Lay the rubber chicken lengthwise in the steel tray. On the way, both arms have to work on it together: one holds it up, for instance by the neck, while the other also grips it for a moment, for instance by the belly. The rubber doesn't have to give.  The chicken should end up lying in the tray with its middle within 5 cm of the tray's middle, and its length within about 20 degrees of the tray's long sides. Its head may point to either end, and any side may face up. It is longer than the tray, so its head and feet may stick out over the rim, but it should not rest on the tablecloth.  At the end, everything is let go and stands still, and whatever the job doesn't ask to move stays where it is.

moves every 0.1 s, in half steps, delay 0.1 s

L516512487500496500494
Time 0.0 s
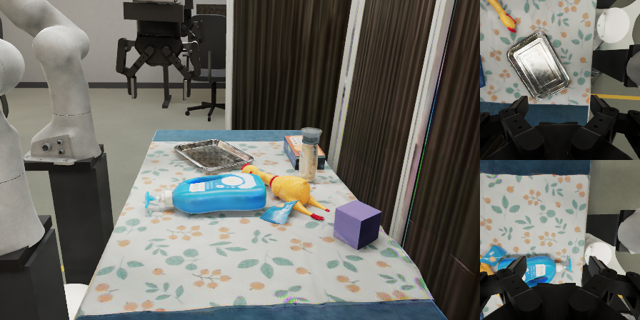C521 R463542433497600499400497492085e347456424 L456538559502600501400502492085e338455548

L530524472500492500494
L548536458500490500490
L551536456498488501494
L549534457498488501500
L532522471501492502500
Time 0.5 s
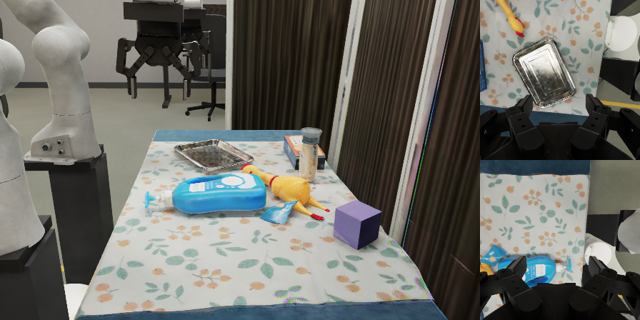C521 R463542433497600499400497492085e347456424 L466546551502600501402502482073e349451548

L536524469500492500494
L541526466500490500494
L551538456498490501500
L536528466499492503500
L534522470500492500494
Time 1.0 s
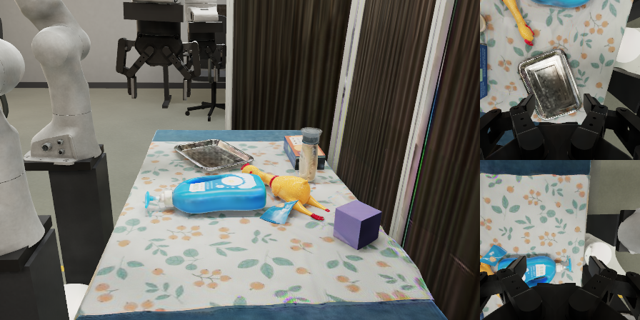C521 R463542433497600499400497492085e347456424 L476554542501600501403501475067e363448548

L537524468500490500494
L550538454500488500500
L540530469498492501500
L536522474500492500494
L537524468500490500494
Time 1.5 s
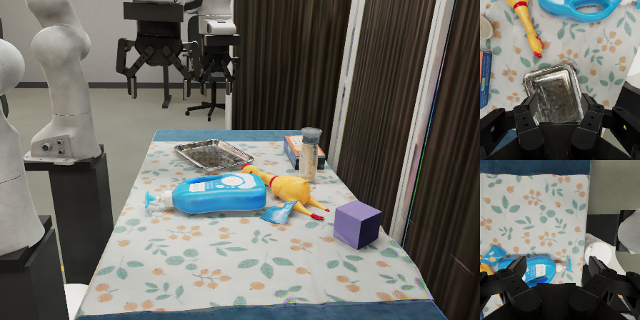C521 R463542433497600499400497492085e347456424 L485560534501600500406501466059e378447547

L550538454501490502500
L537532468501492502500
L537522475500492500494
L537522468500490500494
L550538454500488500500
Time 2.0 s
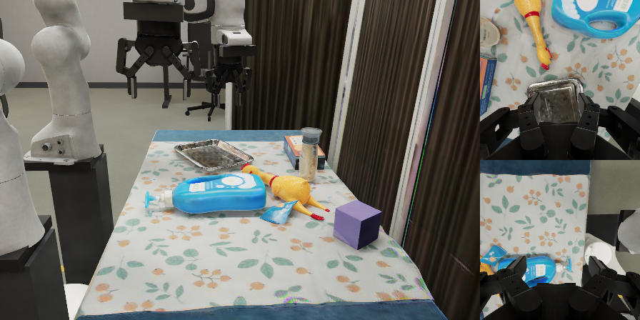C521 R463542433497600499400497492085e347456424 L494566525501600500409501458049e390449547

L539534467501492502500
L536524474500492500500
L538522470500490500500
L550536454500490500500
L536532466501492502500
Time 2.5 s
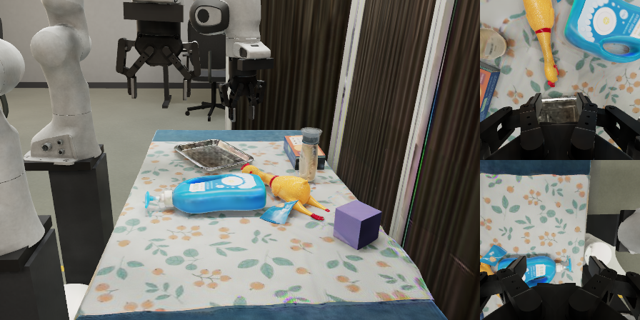C521 R463542433497600499400497492085e347456424 L505575515500600500413500451049e404454546

L536524474500492500500
L534518475502492499500
L537528468500492500500
L532530471501492502500
L525516484
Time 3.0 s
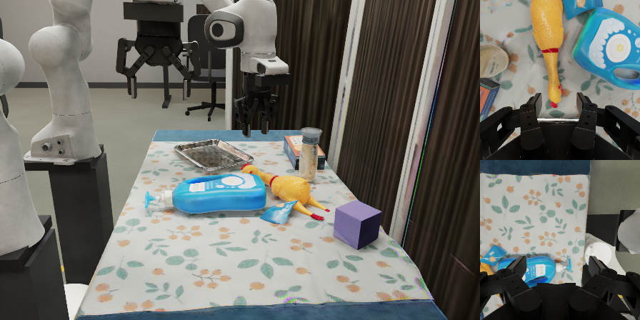C521 R463542433497600499400497492085e347456424 L513582508500600499417500444049e416459544

L520510487502496499500
L514512488
L513512491500496500500
L514510492
L513508491
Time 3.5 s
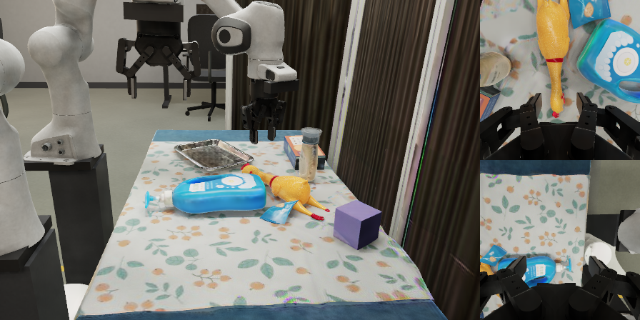C521 R463542433497600499400497492085e347456424 L517584505500600500419500442049e420463543

L510508490501498502500
L510508492
L509506495
L504504498
hold
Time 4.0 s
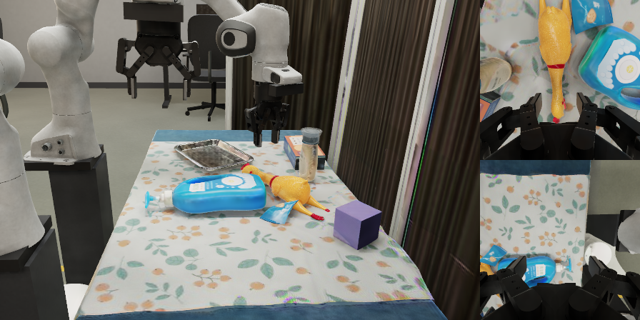C521 R463542433497600499400497492085e347456424 L519585504500600500419500441049e423465542

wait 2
L503518501500498500500
L504534500
L509560500500496500500
L511570499
L509554500
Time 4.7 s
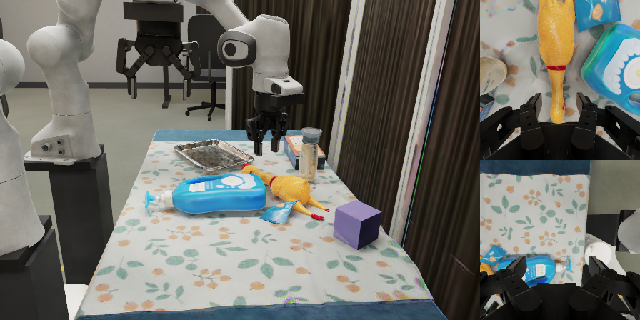C521 R463542433497600499400497492085e347456424 L519596504499600500421499439049e427468542

L506544499501498497500
L503534501
L502538499
L502536499
L505524502
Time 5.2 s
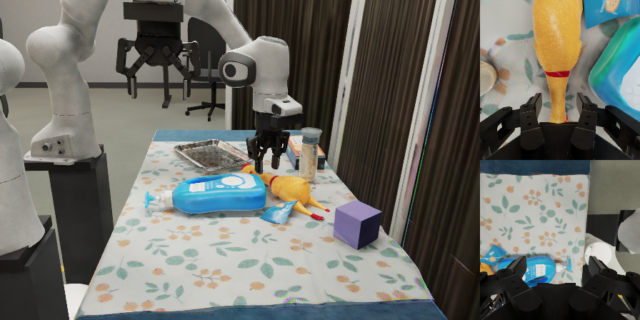C521 R463542433497600499400497492085e347456424 L520606504500600500421500439049e432473540

L502518499
L501516497
L502516499
L503516501
L503514501
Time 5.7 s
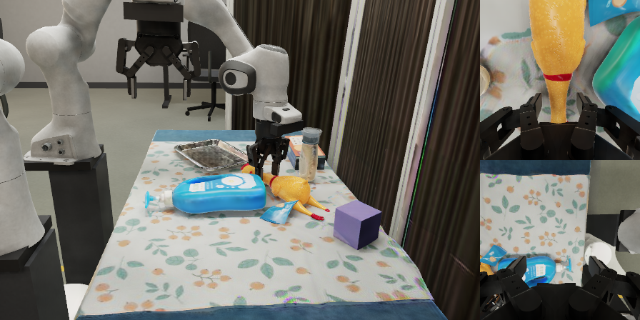C521 R463542433497600499400497492085e347456424 L520610504500600500421500439049e434475540

L502512499500498500460
L502508499500498500460
L502504499500500500460
L502502499500500500463
L500502500500500500472
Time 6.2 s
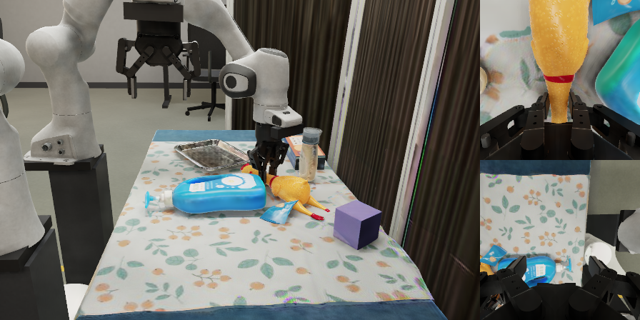C521 R463542433497600499400497492085e347456424 L520611504500600500422500438023e435476540

L500502500500500500478
L500502500500500500478
L510490506500500500478
L518476513
L519442514
L510414510
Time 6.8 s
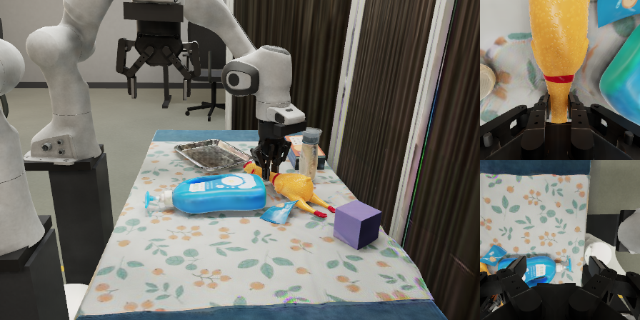C521 R463542433497600499400497492085e347456424 L523607506501600501422501438023e433474540

L499392503
L496390500
L493418499
L492442498
L494478497
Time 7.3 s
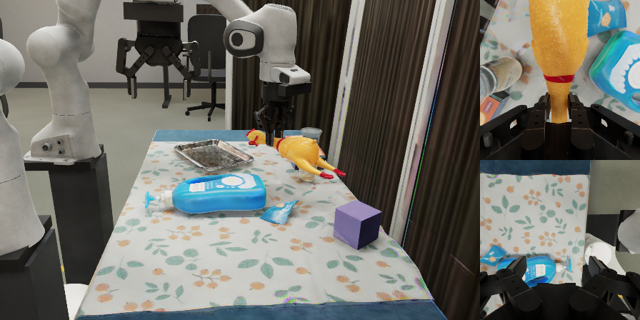C521 R463542433497600499400497492085e347456424 L523583506500600501422501438023e425466542

L497494499
hold
hold
hold
hold
R504502516503498501500 L491498509
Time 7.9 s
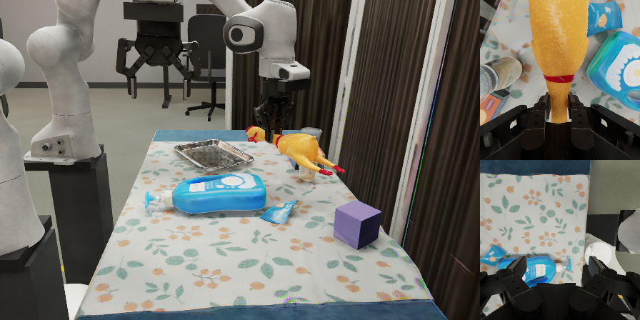C521 R463542433497600499400497492085e348455424 L523583506500600501422500438023e423465542

R509506534504496500500 L484498520
R519510556507494501500 L473498533500502500490
R523512567507492501500 L468498538
R519510551507494501500 L474500528
R517508552507494501500 L474500528
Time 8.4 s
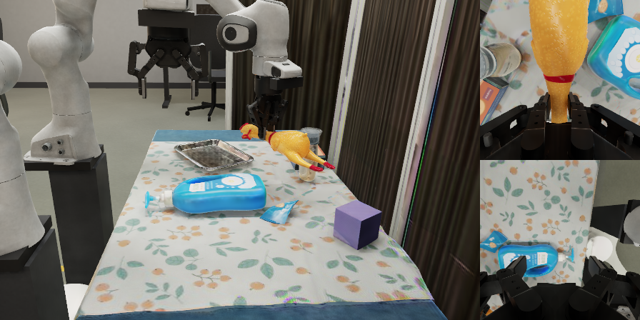C521 R466544445497600504401497486085e353453423 L518583513500600501421500439023e419462544

R519510556509494500500 L472500531498502501490
R518508554507494501500 L475498530
R519510551505496502500 L477498533
R519508556508494502500 L473500531
R516508555507494501500 L474502528500502500490
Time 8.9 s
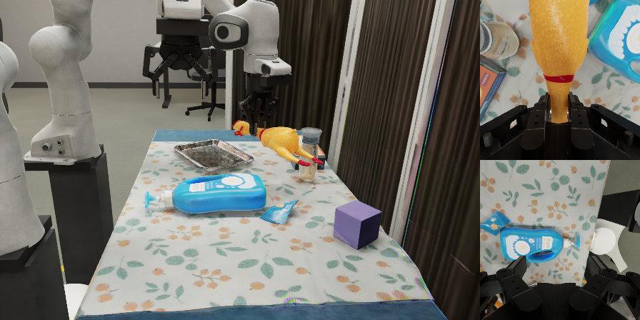C521 R470546458496599510402498481085e361450423 L512583521499600500421499439023e414458547

R518512554505494502500 L474498532
R519510556507494501500 L473498533
R517508552508494502500 L475500530
R518512554508494502500 L474498532499502498490
R521510555508492502500 L473498531
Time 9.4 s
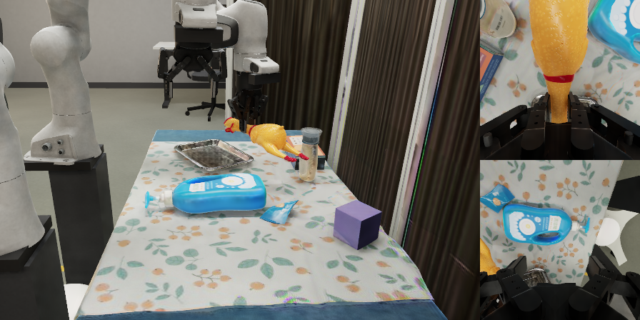C521 R474549471494599516403498475085e371448425 L506583528500600500420500440023e409455548

R518506554507494501500 L474500528
R518510554505494502500 L474500532
R519510556508494502500 L473500531
R515508553508494502500 L475500530500502500490
R519510556508494502500 L474496532
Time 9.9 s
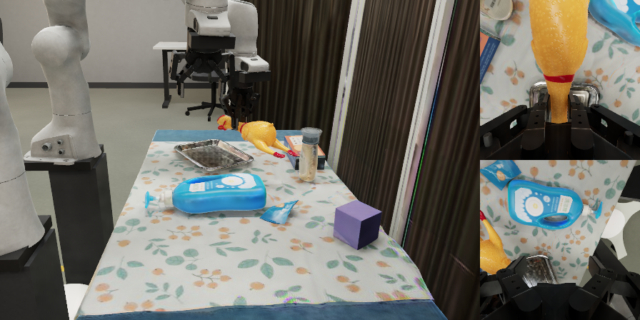C521 R478551486491597521405498469085e380447428 L499583537500600500419500441023e404453550

R519510556508492502500 L473498531
R517508552505494502500 L475500530
R521512555505494502500 L474500532
R520510557508494502500 L473500531500502500490
R515508553508494502500 L475500530
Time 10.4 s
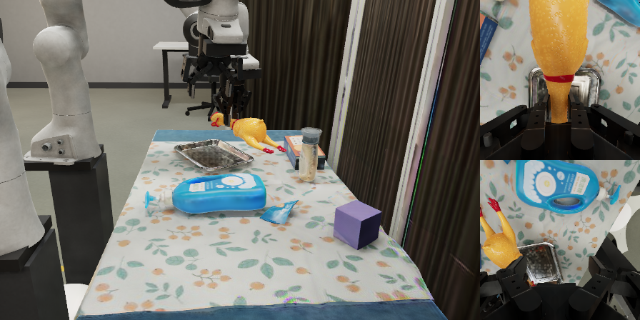C521 R482553500488596527407499463085e391448433 L493583544499600500419499442023e398451551

R518512554506494503500 L474498532
R520510557508494502500 L473500531499502498490
R518506554508494502500 L474502528
R518512554506494503500 L473502531
R519510556508492502500 L474502532
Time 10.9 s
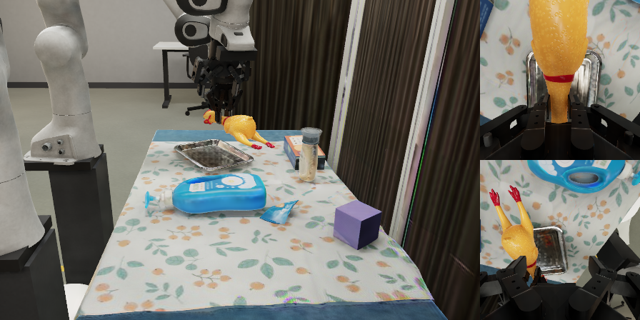C521 R486556513484594531409499458085e401450438 L487583552500600500418500443023e393450552

R517508552506494503500 L477500529500502500490
R517510557506494503500 L474502532
R519510556506494503500 L473504531
R515508553506494503500 L475504530
R513518552506494503500 L474504532
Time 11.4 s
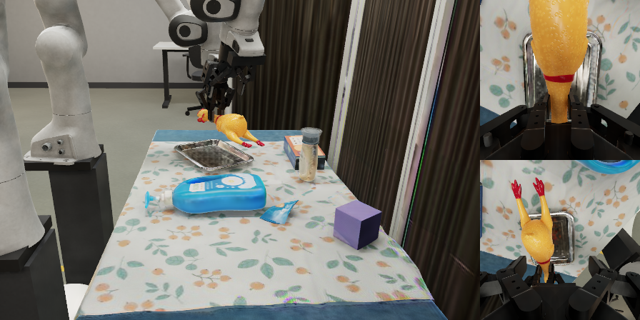C521 R490558528480591536412499453085e410454444 L481584561500600500418500443023e390449552

R513522552507492505500 L475504530500502500490
R512518551506494503500 L476506527
R507526542505494504500 L479506525
R499524528505496502500 L483506519
R497524529506496503500 L482506521
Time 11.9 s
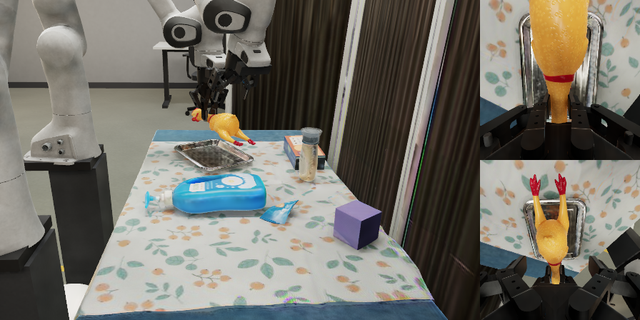C521 R491564538475589539415499448085e419459449 L476585567500600500417499444023e387448553

R500524525 L486504519502502499490
R502516520503498501500 L489502513
R501512515503498501500 L491502509
R498512513 L492504511
R500514509503498501500 L492504511
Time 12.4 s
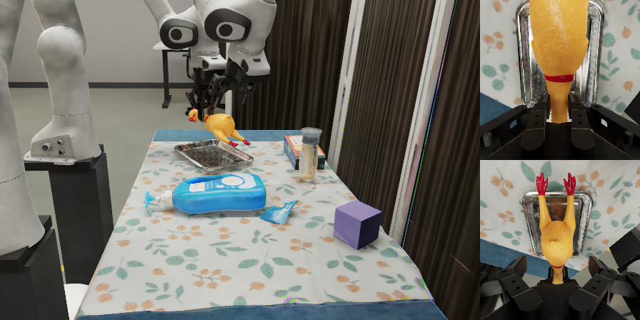C521 R491568542474588540416499446085e422461451 L473586570500600500417500444023e386448554

R499514507 L491504509
R498512508503498501500 L491504509
R498512508 L495502507
R501508506 L497500504
R502502504
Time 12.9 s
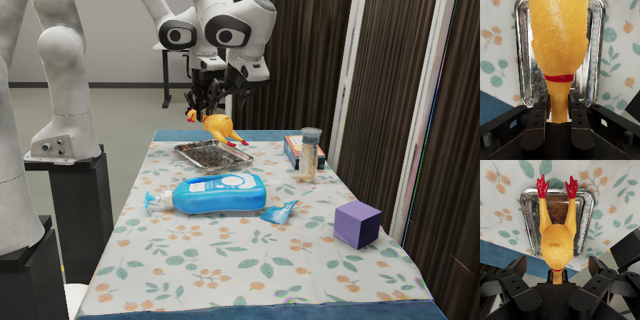C521 R490571544473587541416500445085e423463452 L472587572500600500417500444023e386448554

hold
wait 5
R495516507
R489532517
R484548525
R487546526
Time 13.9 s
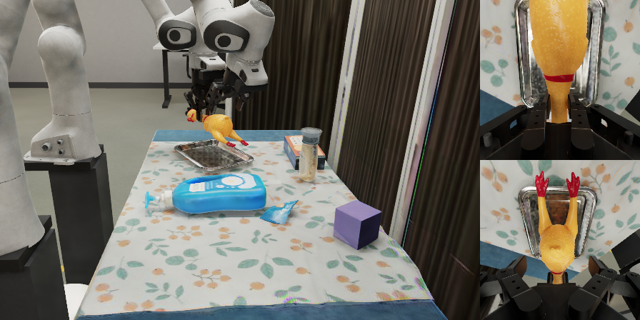C521 R488577547472587541416499445085e425464454 L472587572500600500417500445023e386448554

R492536518
R494526515
R495520512
R495518512
R498514508
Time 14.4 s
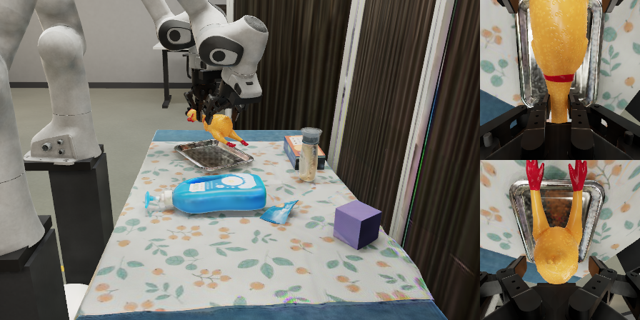C521 R486584550473587541416500445085e427467457 L472587572500600500417500445023e386448554

R499514507
R499512507
R498512508
R499508507
R500506504502500499460
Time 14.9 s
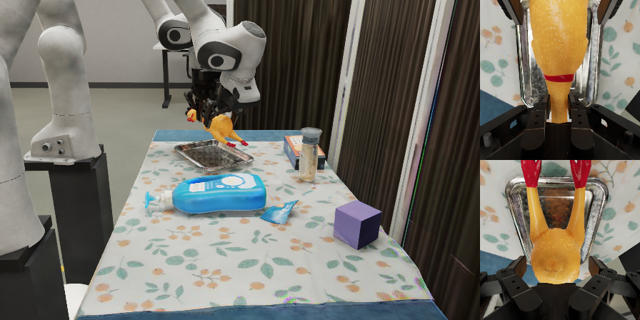C521 R485587551473587541416500445085e428469458 L472587572500600500417500445023e386448554

R500504504500500500460
R499504503500500500460
R499502503500500500460
R501500502500500500460
R501502502500500500460
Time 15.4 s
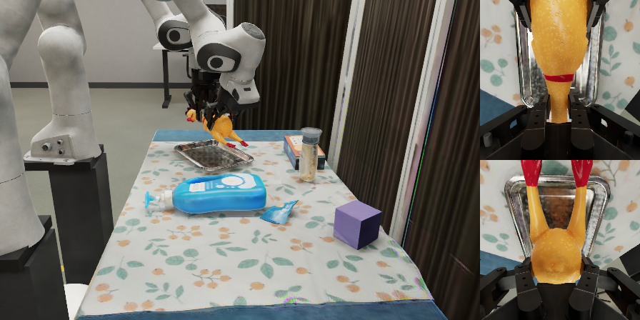C521 R485587552473587542416500445055e429469459 L472587572500600501417500445023e386448554

R501502502500500500460
R501518502497500499460 L501520497497502499490
R501536502 L501538497495502498490
R501552502495500496490 L502556499494500497490
R502550504495498496490 L502554499495500496490
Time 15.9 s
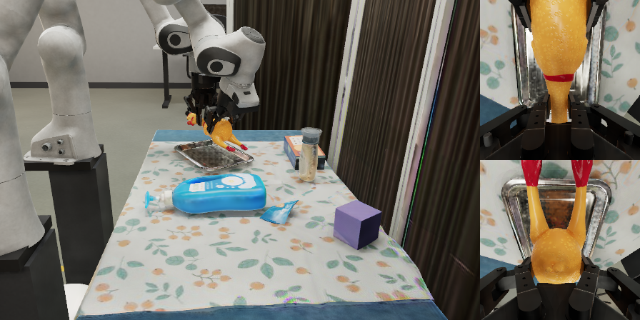C521 R485593552473587540416499445055e430471460 L472594572501600498417500445023e390449555

R501538502495500496490 L502542499
R501528502 L502532499496500497490
R501524502 L502526499
R501514502497500499490 L502516499
R501512502 L502514499
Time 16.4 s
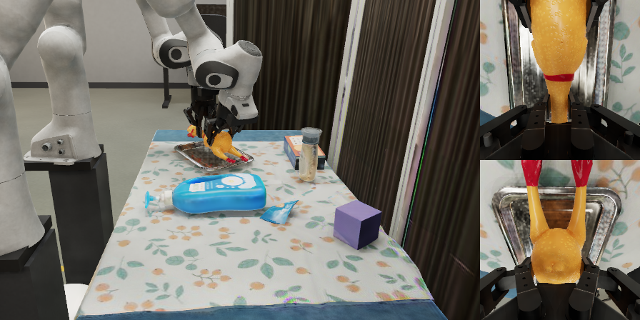C521 R485601552475589538416500445055e432475462 L472602572503600496417500445023e399452557

R501510502 L504512498
R500516500 L501518497
R501518502 L502520499
R501516502 L502518499
R501514502 L503514501
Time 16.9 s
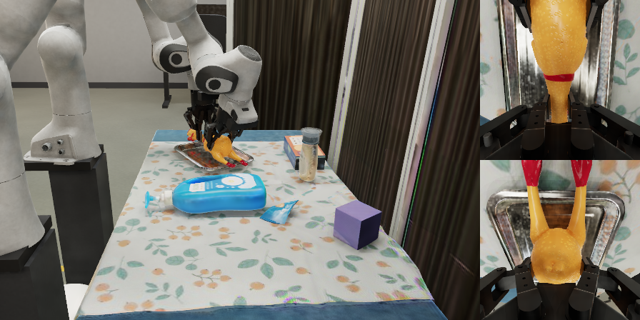C521 R485604552475589538416499445055e433476463 L472605572503600496417500445023e402453558

R501506502 L502508499
L502504499
hold
hold
hold
R501498502500500500530 L500500500500500500525
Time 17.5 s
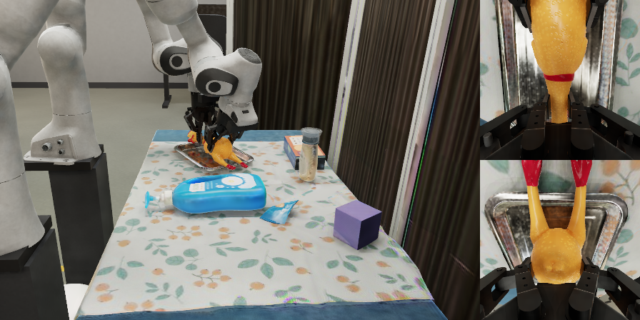C521 R485605552475589538416500445055e434477464 L472606572503600496417500445023e404453558

R500498500500500500530 L500498500500500500525
R500496500500500500530 L500496500500500500525
R503494496500500500522 L498494501500500500517
R508474486500500500512 L495472503498500501508
R513456477 L493452504
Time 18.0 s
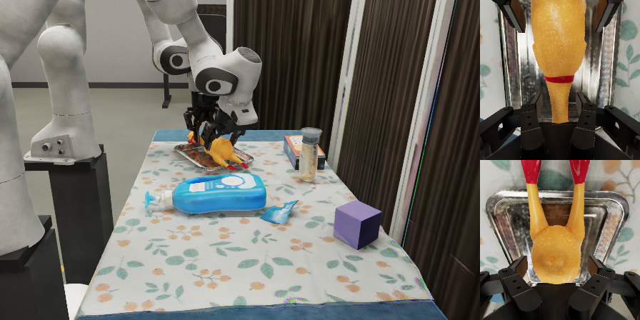C521 R485603552475589538416500445085e433475462 L472604572503600496417500445048e399452557

R520424462 L492416507
R524408453 L491398509
R523420458 L490410508
R515444469 L490434508
R503484485 L492478507
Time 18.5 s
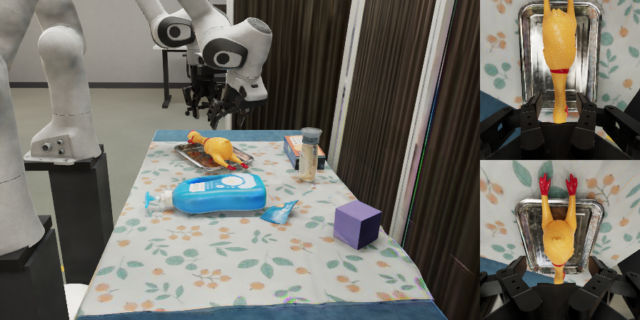C521 R491584544475589538416500445085e428467456 L472583572503600495416500445048e383448553

R501500493 L497496506
R500502496 L496504505
R502502495 L496502505
R502502495 L498502505
R502502495 L498502505
L497502504
hold
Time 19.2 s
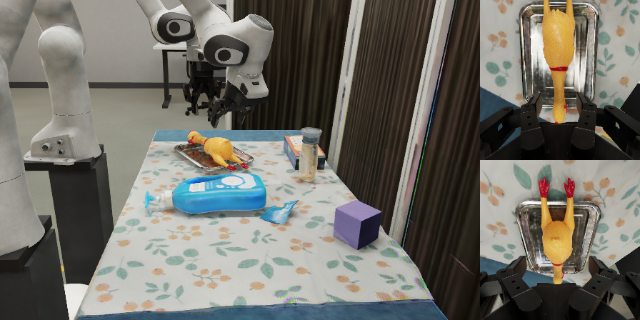C521 R491584543475589538416500445085e427467455 L471582573503600495417500445048e380447553

hold
hold
hold
hold
hold
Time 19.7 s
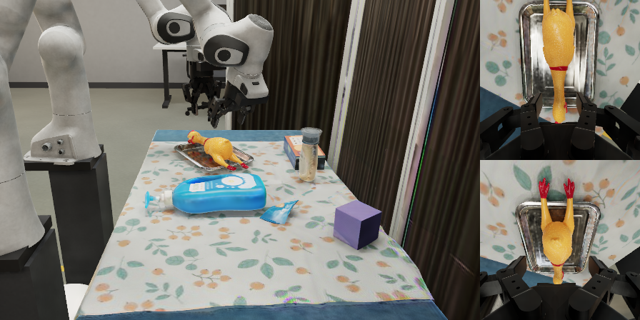C521 R491584543475589538416500445085e427467455 L471582573503600495417500445048e380447553

hold
hold
hold
hold
hold
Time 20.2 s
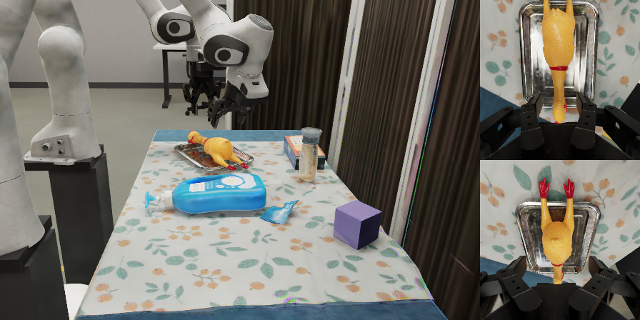C521 R491584543475589538416500445085e427467455 L471582573503600495417500445048e380447553

hold
hold
